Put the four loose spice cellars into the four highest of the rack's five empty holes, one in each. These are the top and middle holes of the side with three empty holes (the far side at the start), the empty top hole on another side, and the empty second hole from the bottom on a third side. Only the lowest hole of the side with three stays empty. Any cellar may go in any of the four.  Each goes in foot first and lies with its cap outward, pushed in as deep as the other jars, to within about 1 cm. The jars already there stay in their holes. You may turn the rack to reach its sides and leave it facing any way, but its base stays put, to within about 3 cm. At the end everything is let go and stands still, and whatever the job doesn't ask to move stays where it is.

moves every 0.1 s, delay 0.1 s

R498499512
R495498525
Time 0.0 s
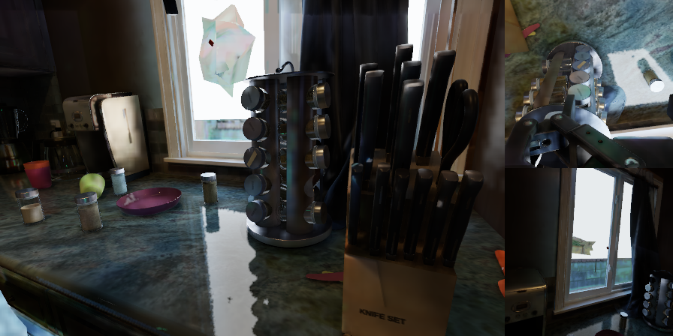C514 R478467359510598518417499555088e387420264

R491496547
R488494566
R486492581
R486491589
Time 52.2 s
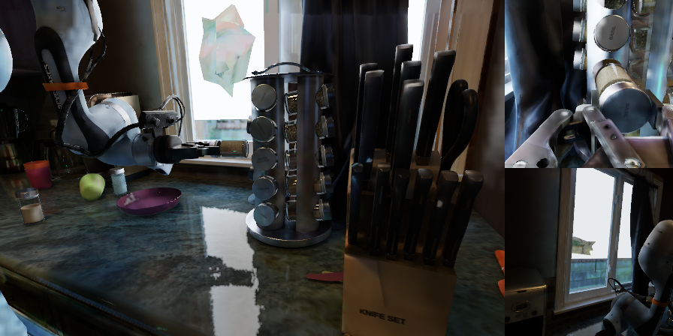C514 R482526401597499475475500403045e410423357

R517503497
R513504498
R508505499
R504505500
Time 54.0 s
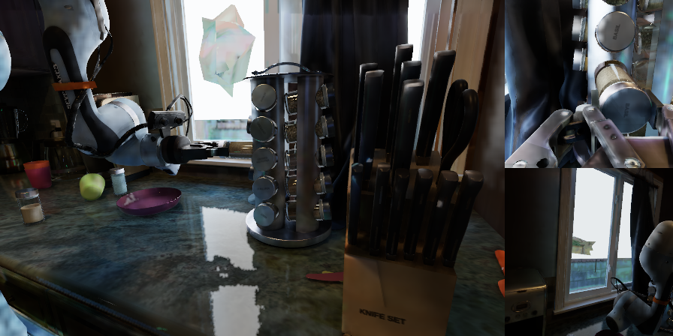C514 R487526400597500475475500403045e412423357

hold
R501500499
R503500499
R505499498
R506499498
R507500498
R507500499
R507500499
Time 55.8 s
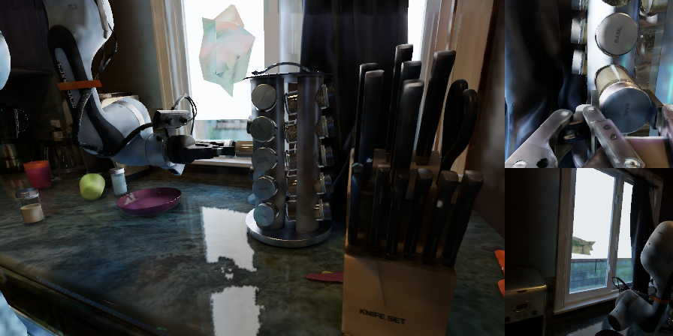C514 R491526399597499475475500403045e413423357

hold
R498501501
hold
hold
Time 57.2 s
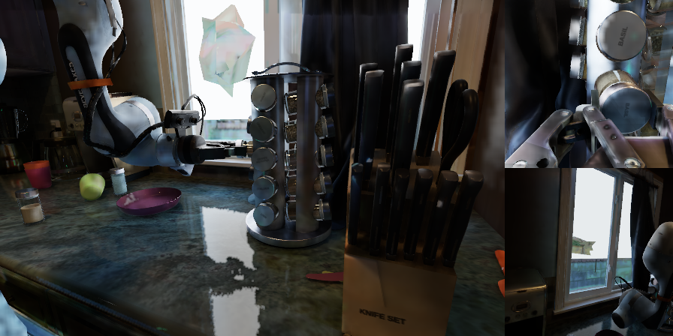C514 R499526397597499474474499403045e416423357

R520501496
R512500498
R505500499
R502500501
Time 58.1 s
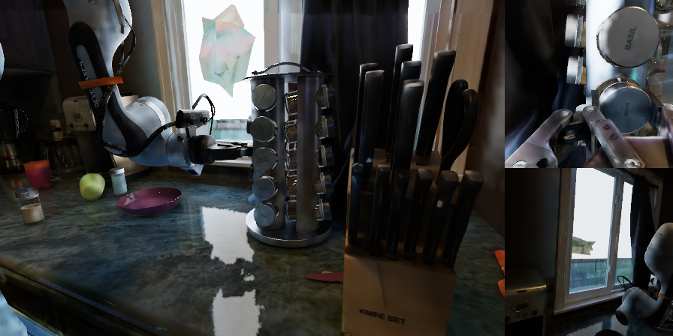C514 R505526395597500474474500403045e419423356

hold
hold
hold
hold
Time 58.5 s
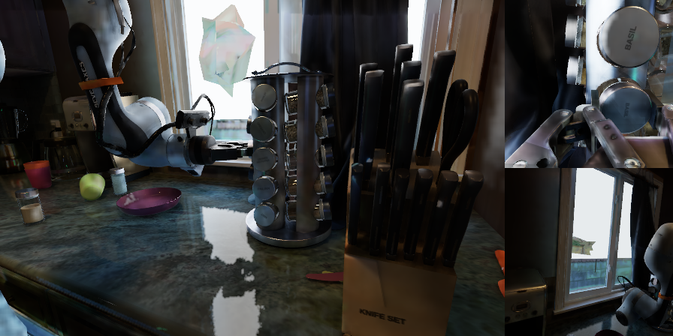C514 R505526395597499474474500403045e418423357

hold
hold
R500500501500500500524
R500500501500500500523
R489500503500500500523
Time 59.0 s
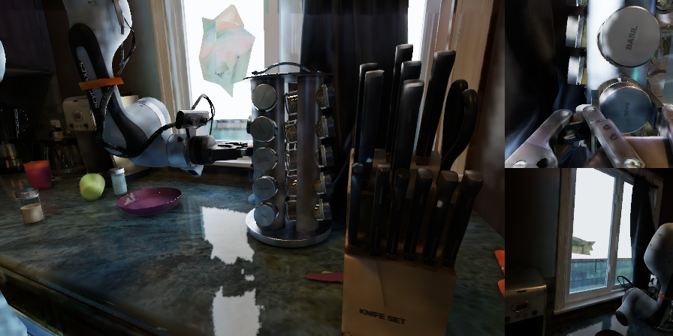C514 R505526395597499474474500403049e418423357

R477500505500500500516
R459501509500501501507
R444502511501502502500
R430504520505502510500
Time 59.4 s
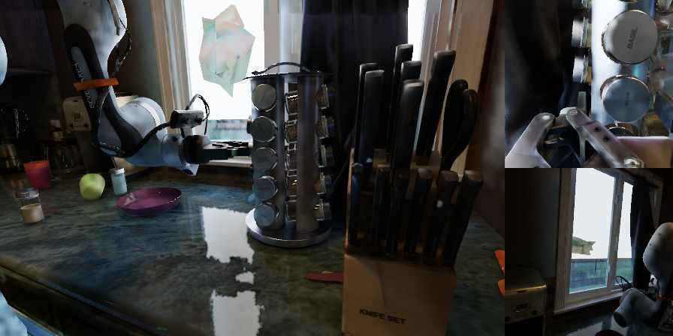C514 R499526398597499476476501403069e416423357

R423505527508502517500
R419504533512503525500
R417502536514504531500
R417502538516504535500
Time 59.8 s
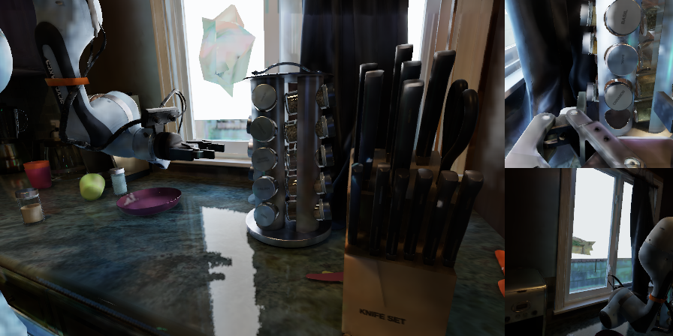C514 R477529408596514476475507403069e410421355

R417502539516504536500
R417503540516504537500
R416504540516505536500
R415505541515505536500
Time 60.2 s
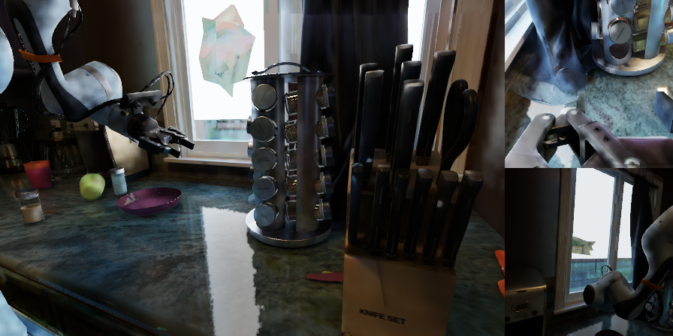C514 R452530421585548478467515407069e408417348

R414505542515506536500
R413505543514506536500
R413505544513506536500
R414504545513507536500
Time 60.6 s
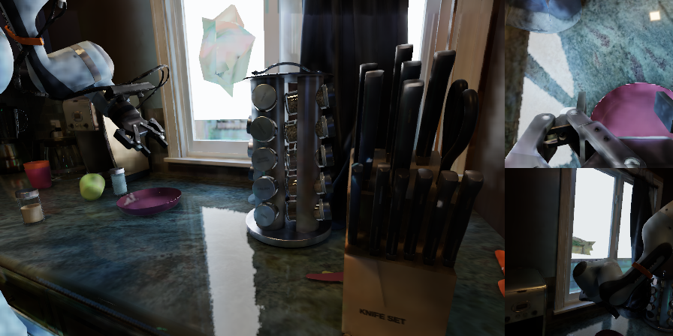C514 R427532434562577483456517412069e408415346

R415504546512507536500
R415506547512508536500
R415507549511508536500
R422516546509507533500
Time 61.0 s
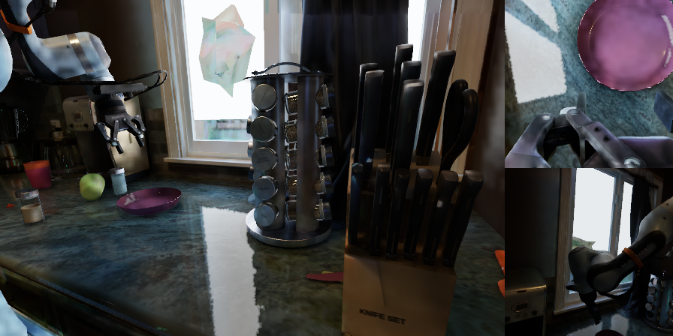C514 R401532446531595492443512418069e407416347

R430523542508506530500
R452530531505504521500
R471534521503502514500
R485524513501500508500
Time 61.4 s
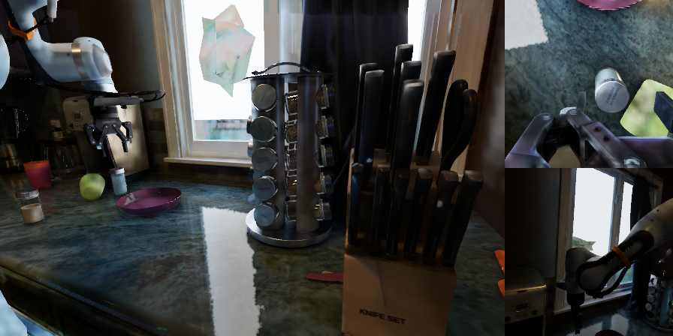C514 R383538456506600499436503423069e407420353

R491513509501499506500
R493502507501499505500
R494497506501499504500
R494496505501499504500
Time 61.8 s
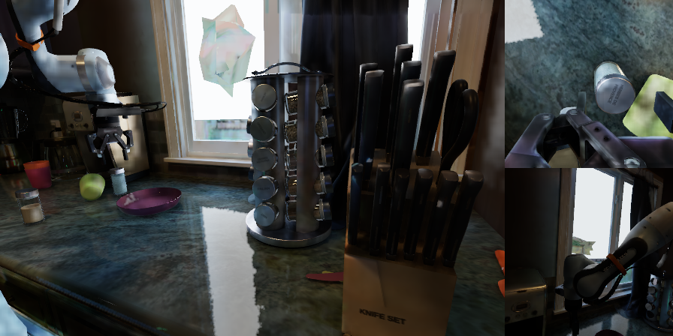C514 R382544458504600499436501424069e407422356

R495497504501499504500
R496498503501499503500
R498499502
hold
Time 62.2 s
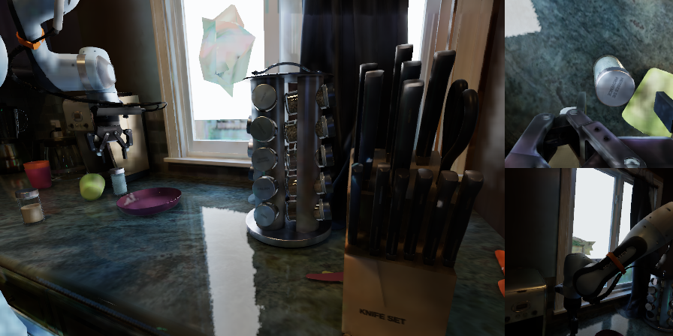C514 R380543459501600499436500423069e408422356

hold
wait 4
R501510499
R501518499
R502529499
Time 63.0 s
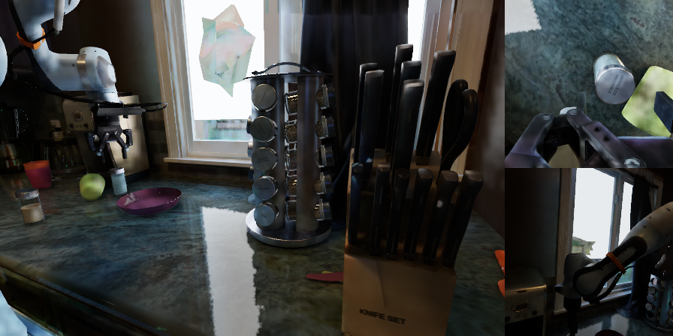C514 R380543459500600500436500423069e408423357

R502537498
R503536499
R504531499
R505519500
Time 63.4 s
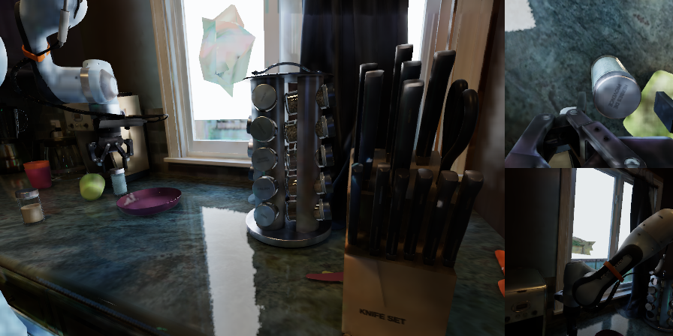C514 R379553459498600499436498423069e408426360

R506509500
R506502500
R506499501
R506499500
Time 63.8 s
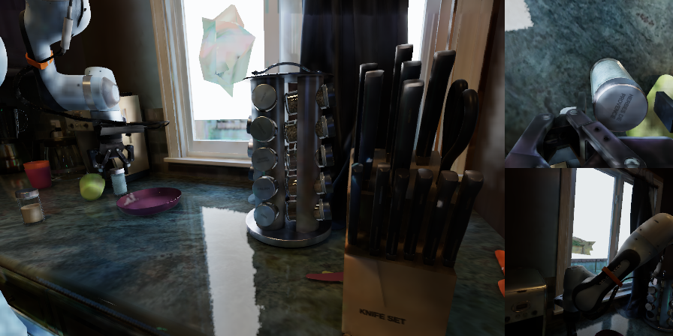C514 R379557459498600499436498423069e408428362

R506499500
R505499500
R503499499
R501499499
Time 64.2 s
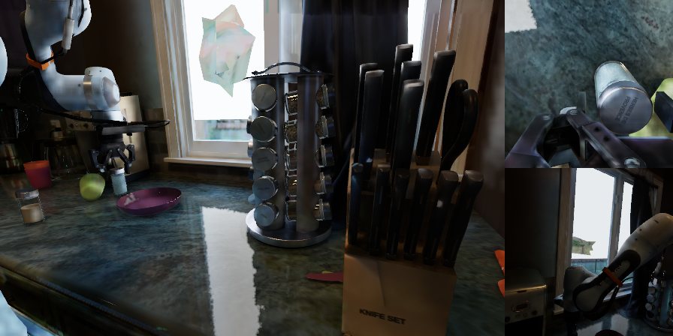C514 R380557459500600499437499422069e408428362

R500498498
R499498498
R500498498
R500498498
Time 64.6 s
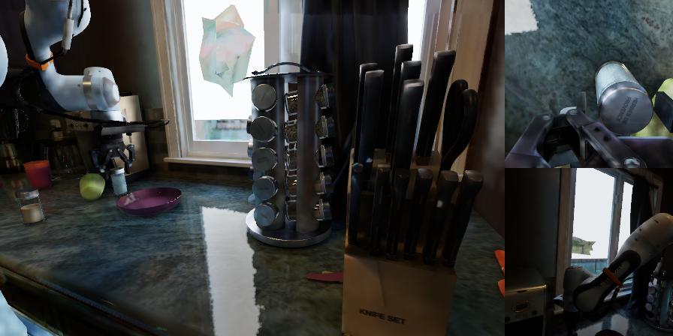C514 R380557459500600500436500423069e408428362

R501498499
R501499498
hold
hold
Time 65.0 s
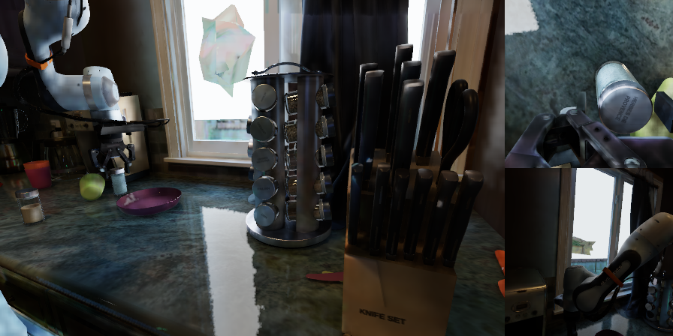C514 R380556459501600500436500423069e408428362

hold
hold
hold
hold
R500500501500500501460
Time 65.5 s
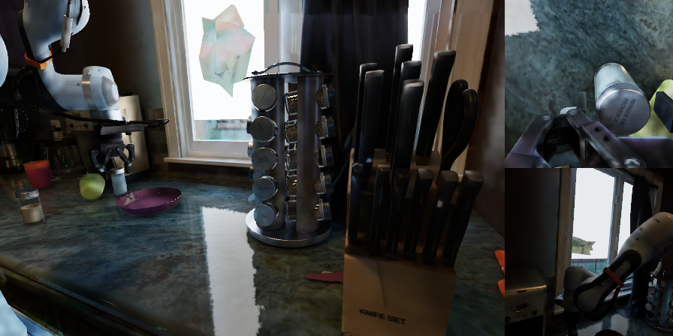C514 R381556459501600500436500423069e408427362

R500500501500500501460
R500500501500500501460
R500500501500500501460
R500500500500500501460
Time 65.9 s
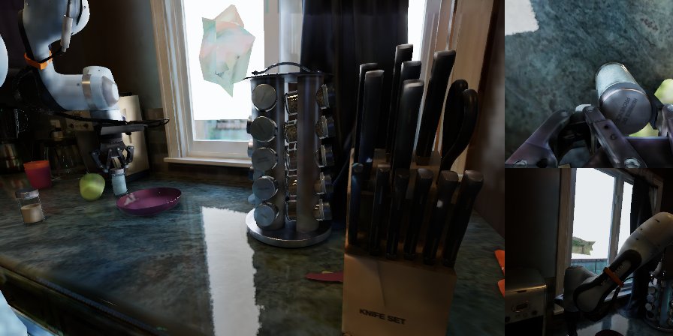C514 R380556459501600500436500423046e408427362

R500500500500500501460
R500500500500500501460
hold
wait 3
R498490499
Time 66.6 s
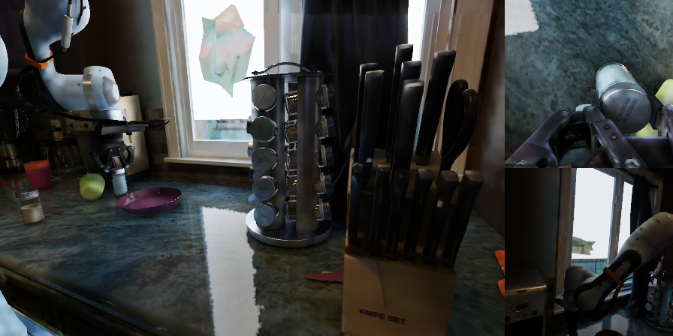C514 R381556459500600500436500423045e408427362

R498480499
R502461497499499498490
R508443494498499496490
R526437482495496487490
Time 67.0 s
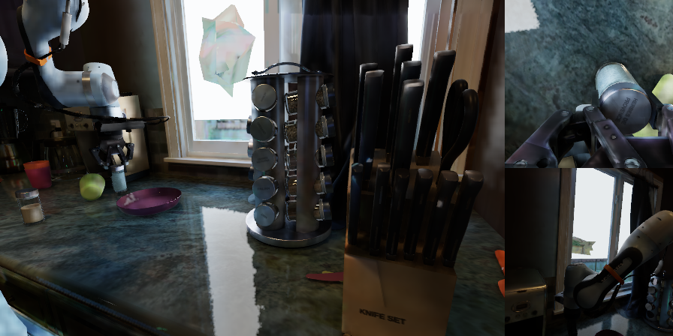C514 R381552460500600501436501423045e408425360

R543436473493494480490
R560445464491492472490
R571455459490491467490
R576462456489491464490
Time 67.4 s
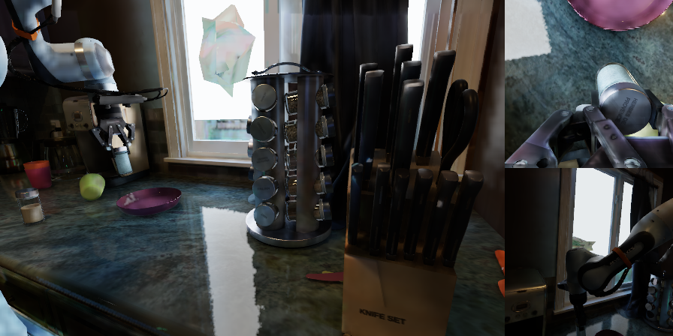C514 R392535452517598495442506419045e408419351

R577464455488492463490
R576463456488493463490
R576461457488493463490
R576459458488493464490
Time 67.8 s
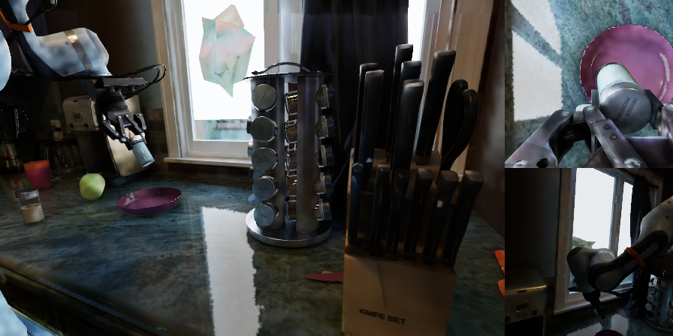C514 R414527438550585484454511412045e407415345

R576458459488493464490
R576457459487494464490
R575455460486494464490
R574454461486494464490
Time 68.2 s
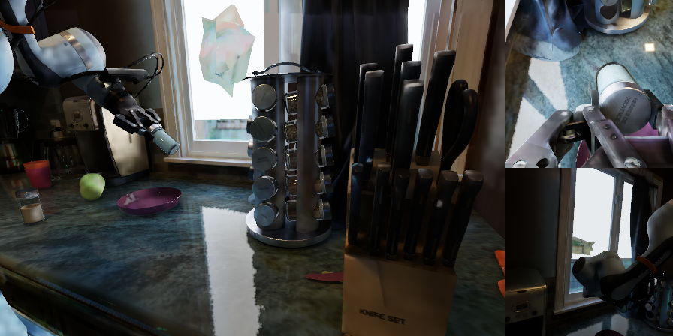C514 R436518425576561477463510408045e408413341

R573453462485494464490
R572453463484494464490
R571452463484494464490
R565457469487495470490
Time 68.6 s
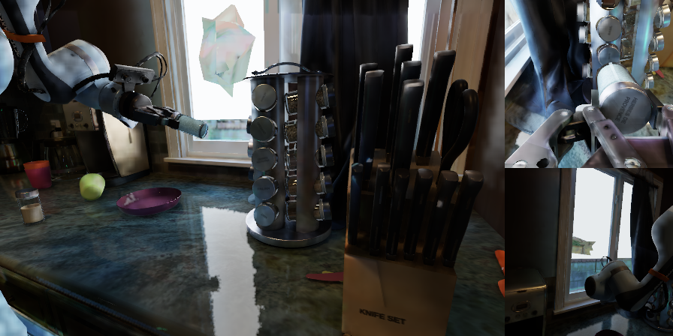C514 R459509411592528472470504405045e409412340

R560462475490496475490
R548469485495497483490
R539473493498498488490
R523476501501498492490
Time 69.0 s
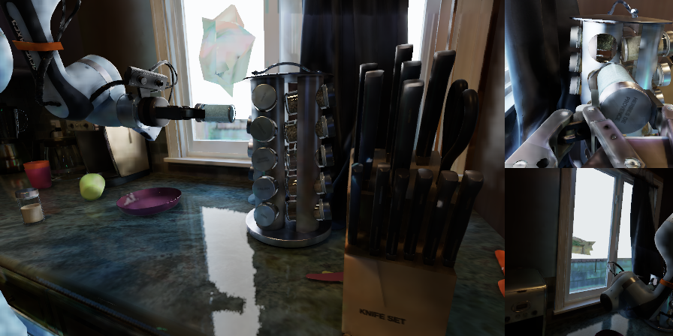C514 R476504401596505472472497404045e411412340

R511478506502497494490
R504480510503497495490
R501481511503497496490
R501482511503497496490
